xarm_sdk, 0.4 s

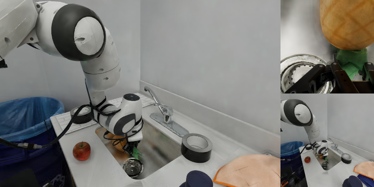R 610 165 -137, 12 15 -98, 97 19 15, 32. Camera 165 -341 455, 65 66 -37, 71 -70 -1
arm.set_servo_cartesian([610.1, 164.7, -136.6, 171.4, -6.8, 102.3])
arm.set_gripper_position(312)

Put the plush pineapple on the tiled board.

arm.set_servo_cartesian([609.5, 157.6, -63.2, 171.3, -6.8, 102.3])
arm.set_gripper_position(0)
